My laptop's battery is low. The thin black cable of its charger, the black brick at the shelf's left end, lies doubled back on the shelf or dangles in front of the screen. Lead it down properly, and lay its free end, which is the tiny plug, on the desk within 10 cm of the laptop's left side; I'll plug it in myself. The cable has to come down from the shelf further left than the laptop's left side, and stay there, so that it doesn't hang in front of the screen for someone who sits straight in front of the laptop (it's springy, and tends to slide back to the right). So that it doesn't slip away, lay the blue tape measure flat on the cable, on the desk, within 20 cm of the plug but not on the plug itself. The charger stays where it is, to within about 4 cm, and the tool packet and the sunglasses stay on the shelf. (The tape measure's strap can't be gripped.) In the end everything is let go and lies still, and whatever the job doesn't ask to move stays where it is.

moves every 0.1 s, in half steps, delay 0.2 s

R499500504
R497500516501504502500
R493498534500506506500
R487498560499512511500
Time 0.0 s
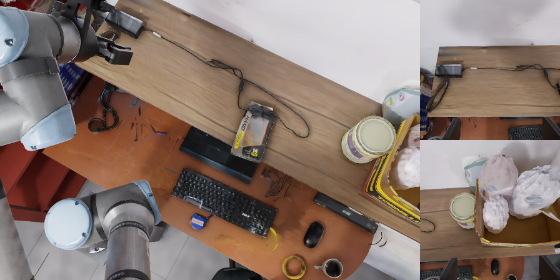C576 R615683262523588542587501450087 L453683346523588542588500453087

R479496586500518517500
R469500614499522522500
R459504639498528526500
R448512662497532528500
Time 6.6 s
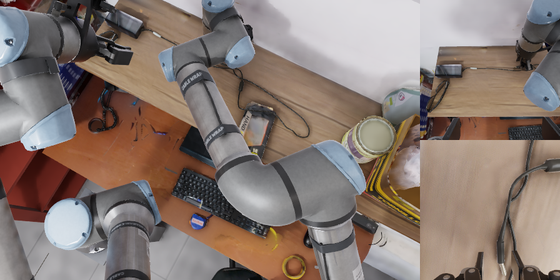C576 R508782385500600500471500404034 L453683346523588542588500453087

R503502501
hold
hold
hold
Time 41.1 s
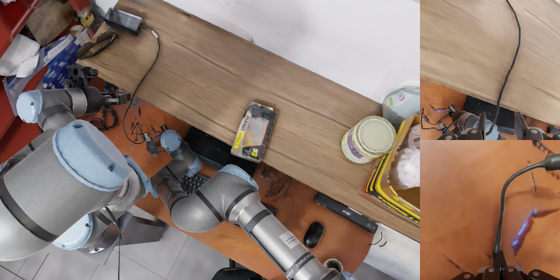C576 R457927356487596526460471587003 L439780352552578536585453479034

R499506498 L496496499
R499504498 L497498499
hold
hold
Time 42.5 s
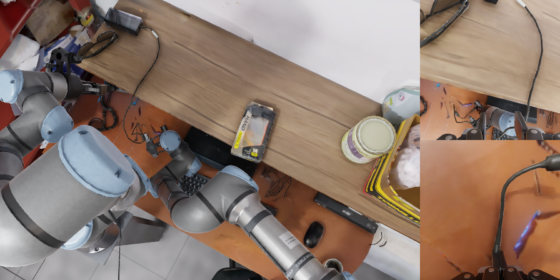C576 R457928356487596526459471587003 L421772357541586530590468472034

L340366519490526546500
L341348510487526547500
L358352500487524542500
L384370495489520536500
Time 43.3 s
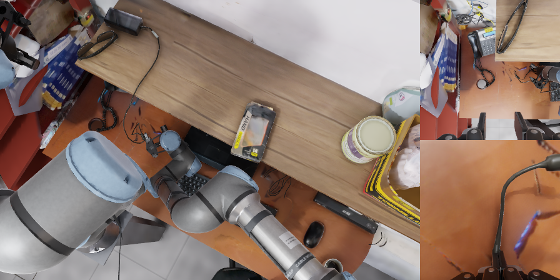C576 R457928356487596526459471587003 L383741362510598517589498454034

L496492499
hold
hold
hold
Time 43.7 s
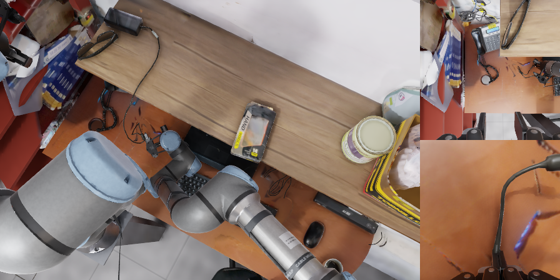C576 R457928356487596526459471587003 L381738361508598515588500453034

hold
hold
R498500501500500500519
R499500503500500500519
R499500503500500500519
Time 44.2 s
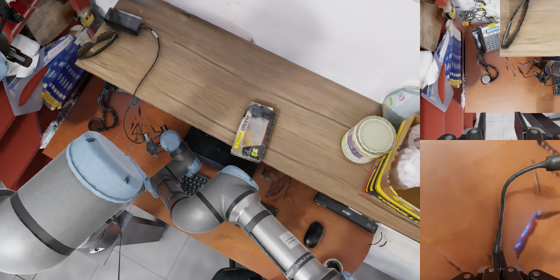C576 R457928356487596526459471587003 L381738361508599515588500453034

R500500500500500500519
R502502499500500500514
hold
hold
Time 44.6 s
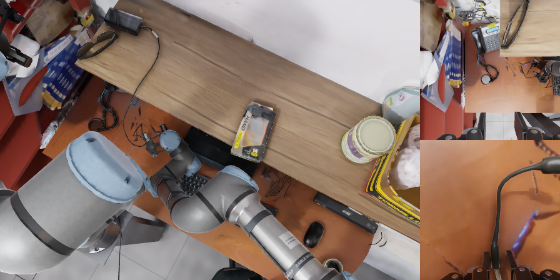C576 R456928356487596526459471587021 L381738361508599515588500453034

hold
hold
hold
hold
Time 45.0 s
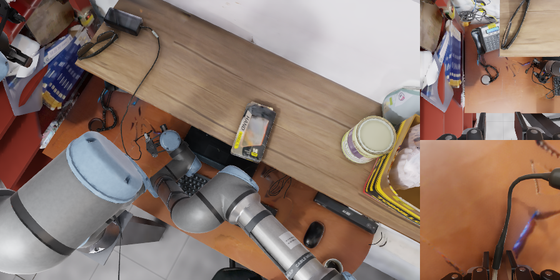C576 R457928356487596526460471587022 L381738361508598515588500453034

hold
R501488497
R502476495
R502462493
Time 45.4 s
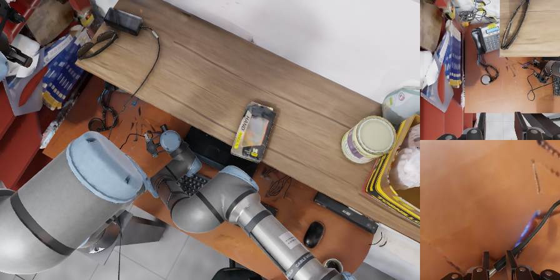C576 R457928356487596526459471587022 L381738361508598515588500453034

R497456497501500504500
R504454499501500504540
R509454501501500502540
R516454503501500502540
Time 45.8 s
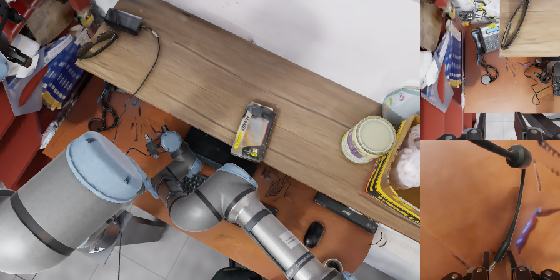C576 R458926354487596526459471587022 L381738361508598515588500453034

R520454504501500502540
R515462506503500501540
R508472506503500501540
R502480506502500499529
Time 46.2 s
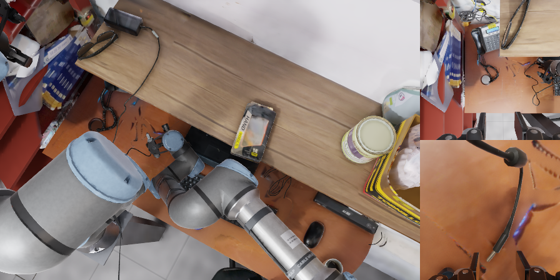C576 R460921354487596526460471587051 L381738361508598515588500453034

R499486504500500500525
R498490505500500500522
R498492505500500500512
R498494505
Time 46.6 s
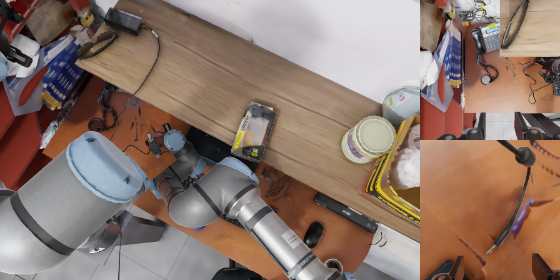C576 R461919354487596526460471587080 L381738361508598515588500453034

R497496503
R497498503
hold
hold
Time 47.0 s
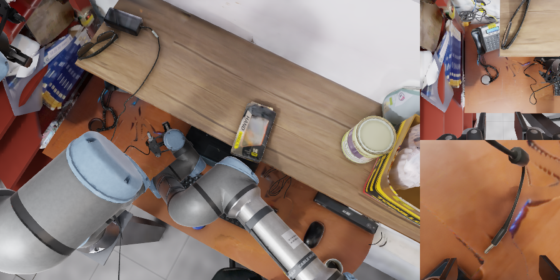C576 R461919354487596526460471587087 L381738361508598515588500453034

hold
hold
hold
R503502497
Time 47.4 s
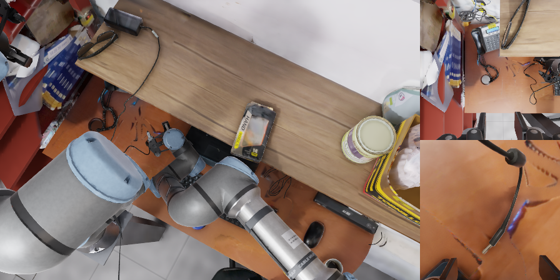C576 R460918355487596526460471587087 L381738361508599515588500453034

R503502497
R503502497
R505504490500502500500
R509504471497506503500
R517502445496514508500
R525498413493522511500
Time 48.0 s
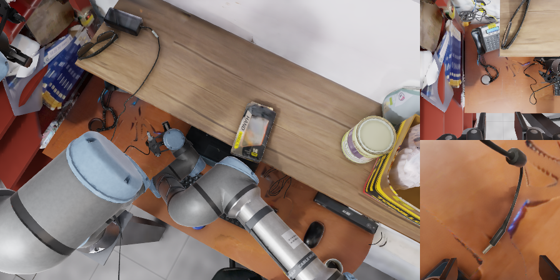C576 R461919354487596526460471587087 L381738361508599515588500453034

R534490383491532516500
R547480355487538517500
R557468334486542520500
R567456325483544519500
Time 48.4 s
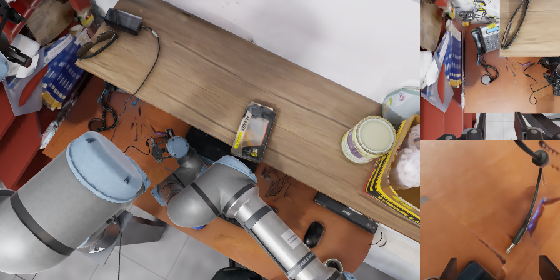C576 R464919345485596524468472591087 L381738361508599515588500453034

R571444325483544519500
R569438337482540517500
R562438360486534515500
R546448395489526510500
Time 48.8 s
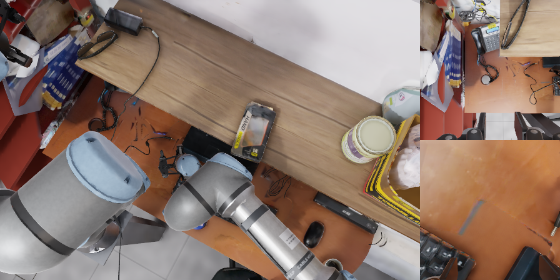C576 R472915324482596521487477596087 L381738361508599515588500453034

R530462433494518506500
R517476463495510504500
R506486481499506503500
R502492493
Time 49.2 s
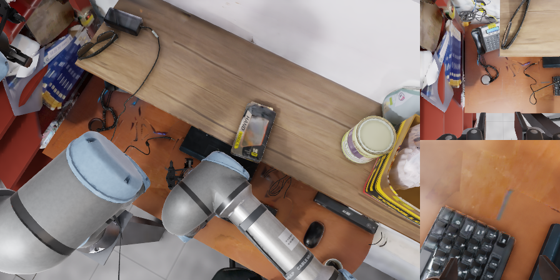C576 R478910310480596518500481598087 L381738361508599515588500453034

R497494499
R496494501
R497496503
R497496503
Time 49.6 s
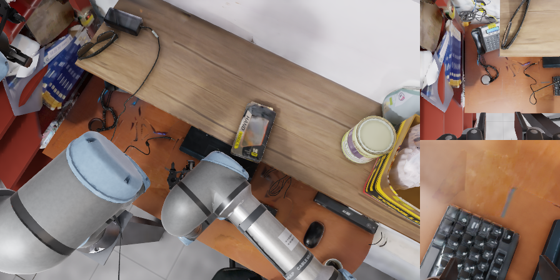C576 R479909308479596518502482598087 L381738361508599515588500453034

hold
hold
hold
hold
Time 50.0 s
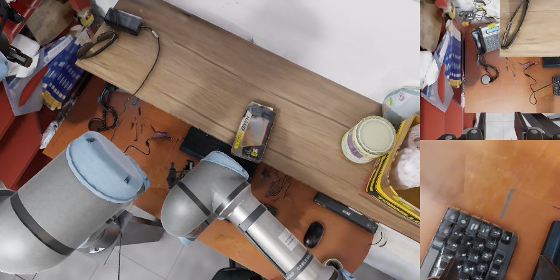C576 R479908309479596518502482598087 L381738361508599515588500453034

hold
R504506488498502501500
R511518458497508503500
R523532414492520509500
R540546364490530514500
R558550324485540518500
R574544297482548521500
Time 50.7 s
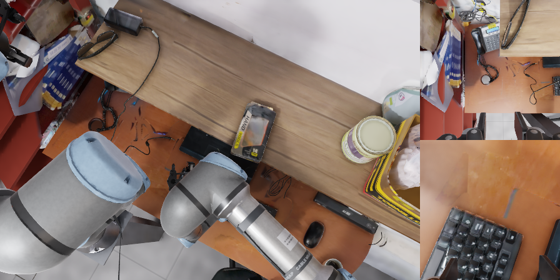C576 R479909305478596518505482598087 L381738361508599515588500453034

R586532289480552522500
R589518298480550522500
R586506325481544519500
R568500367484534514500
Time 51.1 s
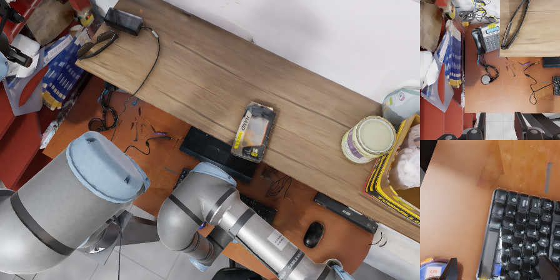C576 R487914283473595517525490596087 L381738361508599515588500453034

R550498411489522510500
R530498447491514505500
R517500471495508504500
R511500483
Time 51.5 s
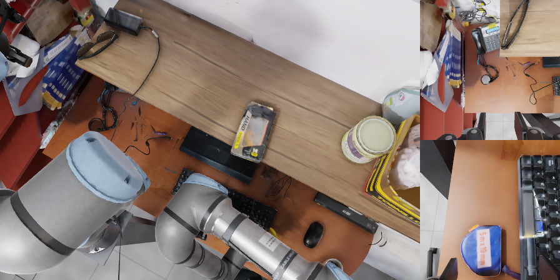C576 R495915266469594515539498592087 L381738361508599515588500453034

R508502491
R506502494
R504502494
R503502497
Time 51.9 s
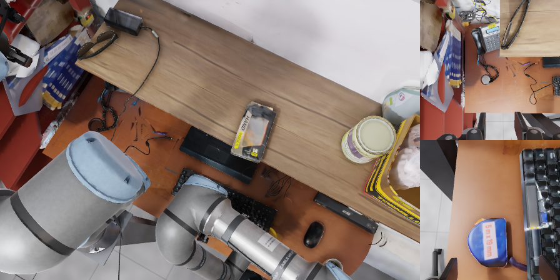C576 R496915263469594514542500591087 L381738361508599515588500453034

hold
hold
hold
hold
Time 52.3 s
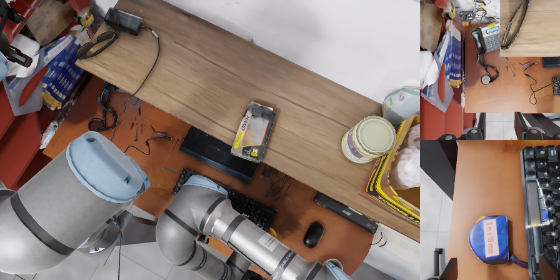C576 R497915263469594514542500591087 L381738361508599515588500453034

hold
R492508501502498499489
R483518500501498497489
R477526500501498497489
R473534496
R472536497500500500494
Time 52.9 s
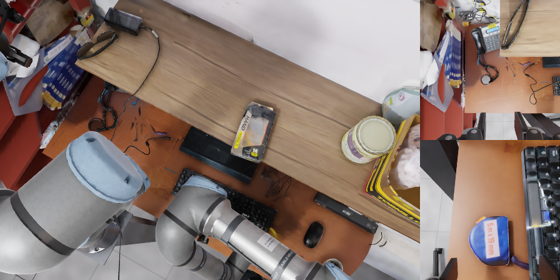C576 R496916263469594514541500591085 L381738361508599515588500453034

R475532496
R478536499
R482538502
R482542504
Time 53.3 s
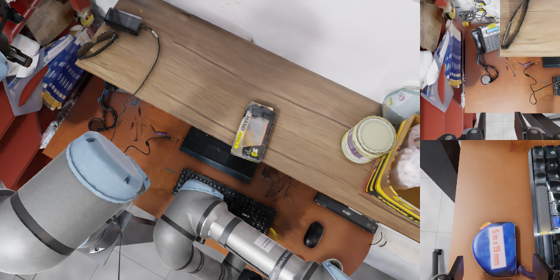C576 R493920262469594514541500591076 L381738361508599515588500453034

R483544506
R486542507
R489532506500500500460
R493522504500500500460
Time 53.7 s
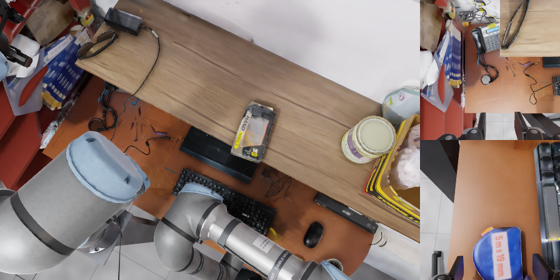C576 R491924263469594514541500591076 L381738361508599515588500453034

R496512501500500500460
R498506501
R498504501500500500460
R500502500500500500460
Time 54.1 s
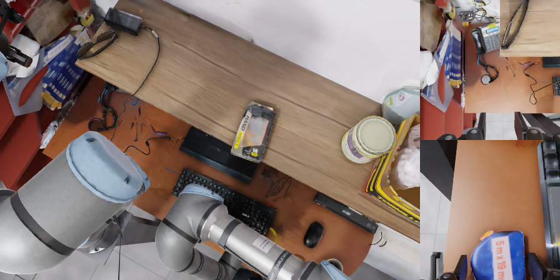C576 R490927263469594514541500591063 L381738361508599515588500453034

R502498499499500498460
R502498499499500498460
hold
hold
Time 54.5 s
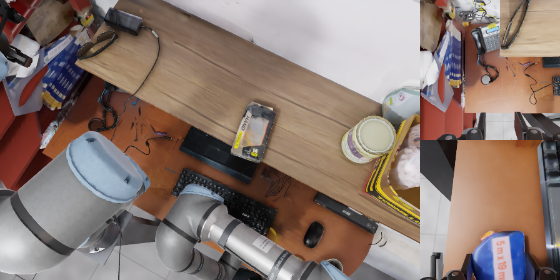C576 R489927263469594514541500591058 L381738361508599515588500453034

hold
hold
R500486500
R499474503
R497464503
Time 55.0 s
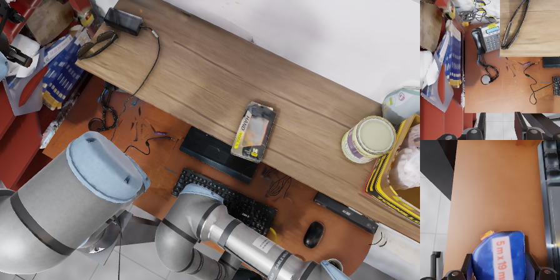C576 R490927263470594514541500591058 L381738361508599515588500453034

R494454506
R494450506
R494448508
R496458506
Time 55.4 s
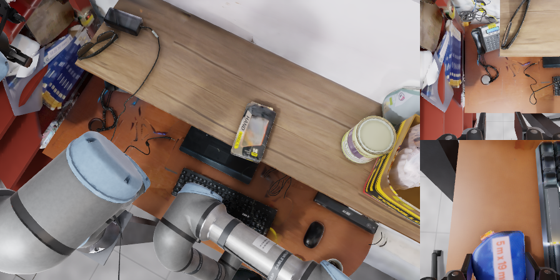C576 R490924263470594514541500591058 L381738361508599515588500453034

R495458510
R493458515
R491456518
R490454520
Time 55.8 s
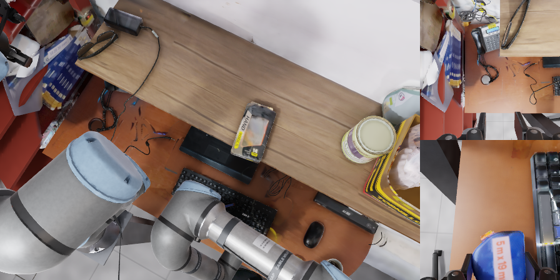C576 R490919264470594514541500591058 L381738361508599515588500453034

R491454522
R491452522
R492462520
R492462520
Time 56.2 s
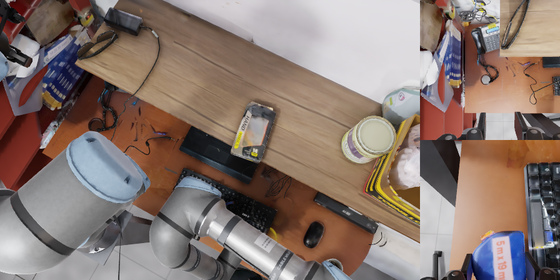C576 R489914266470594514541500591058 L381738361508599515588500453034

R492460520
R490458520
R491454522
R491454522
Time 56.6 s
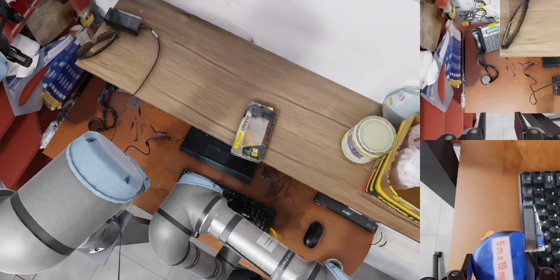C576 R488910268470594514541500591058 L381738361508599515588500453034

R491452522
R491462518
R492462520
R492460520
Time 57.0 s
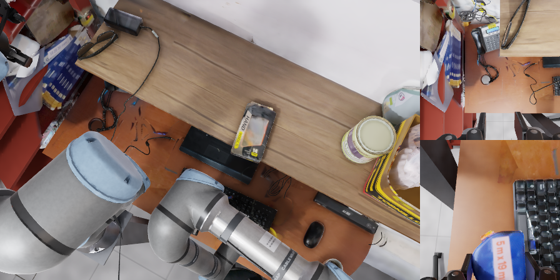C576 R487905270470594514541500591058 L381738361508599515588500453034

R490458520
R491454522
R491454522
R491452522
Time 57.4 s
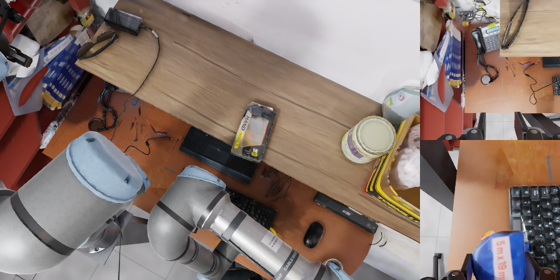C576 R486900272470594514541500591058 L381738361508599515588500453034

R492462520
R494472515
R495482510
R496488506
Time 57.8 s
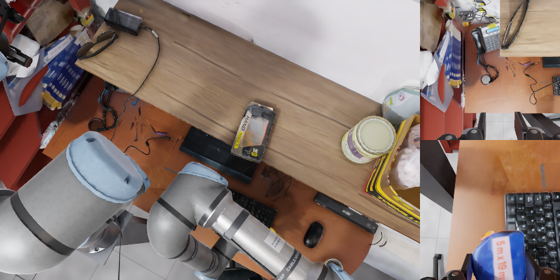C576 R486895275470594514541500591058 L381738361508599515588500453034

R497492503
R499496503
hold
hold
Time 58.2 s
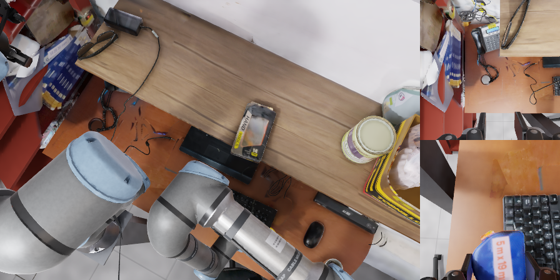C576 R485894276470594514541500591058 L381738361508599515588500453034

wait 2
R498504505500502500490
R490518520500508500490
R477536544500516500490
R464558574499526498490
R452578605499536496490
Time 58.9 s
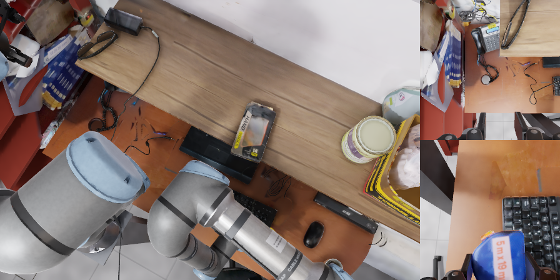C576 R484894277469594514542500591058 L381738361508599515588500453034

R441592637499546496490
R431598663497556497490
R425596687497562497490
R421588707497568499490
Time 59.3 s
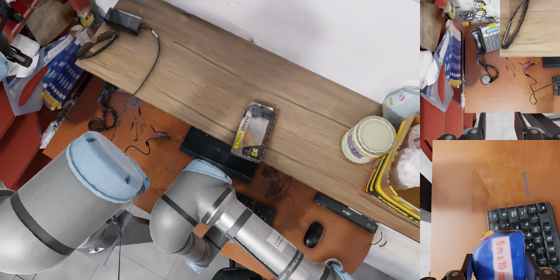C576 R479902288472594518554500584058 L381738361508599515588500453034

R421574720499572498490
R426558726500572500490
R432540726502572499490
R442522719502570499490
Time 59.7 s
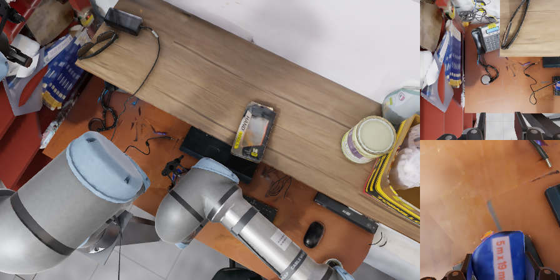C576 R469912312479595524575500567058 L381738361508599515588500453034

R452506705503566501490
R464494686503560501490
R474486659503552501490
R483484629503542501490
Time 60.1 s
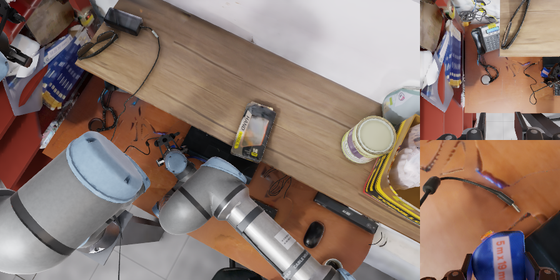C576 R461916339486594530591500542058 L381738361508599515588500453034

R489486592502532499490
R495492559500520500490
R498496532500512500490
R501500516500506500490
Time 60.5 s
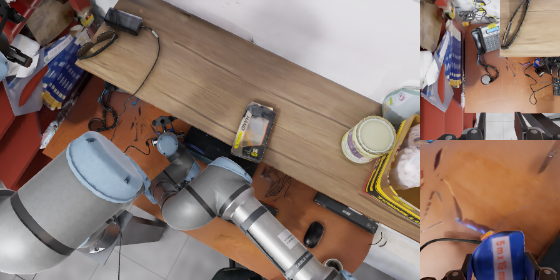C576 R458914356491594533597500525058 L381738361508599515588500453034

R502504506
R503504501
R504506499
R504504499
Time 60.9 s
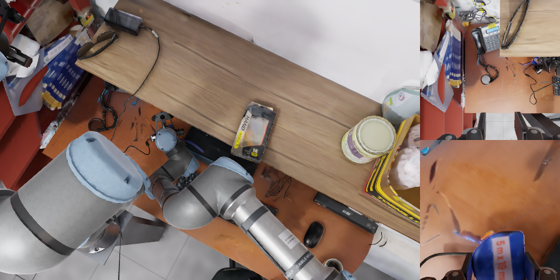C576 R458913359492594534598500521058 L381738361508599515588500453034

R504504499
hold
hold
hold
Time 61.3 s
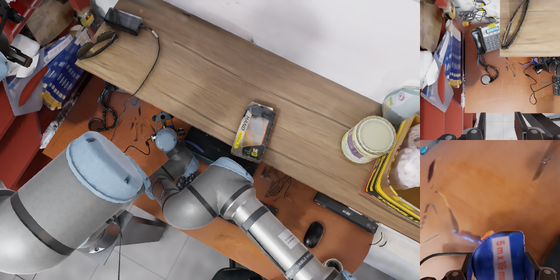C576 R458913359493594533598500521058 L381738361508599515588500453034

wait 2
R487502498
R475506496
R464508493
R457510492
R452512491
R457512492
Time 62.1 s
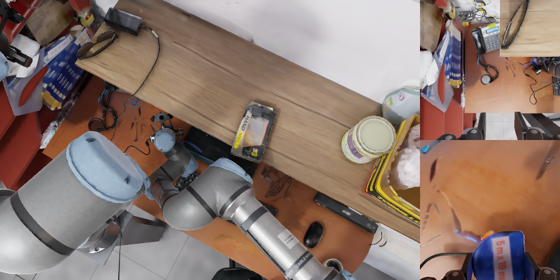C576 R456914358493594533598500521058 L381738361508599515588500453034

R457514492
R457514492
R457516492
R458516493
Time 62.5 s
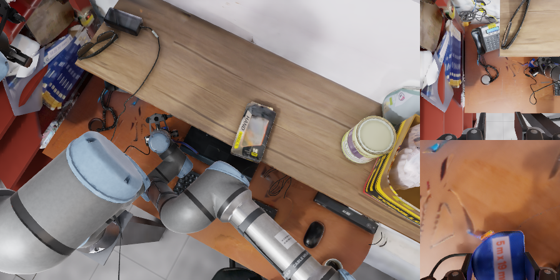C576 R451916357493594533598500521058 L381738361508599515588500453034

R459516493
R462514494
R468512494
R473514495
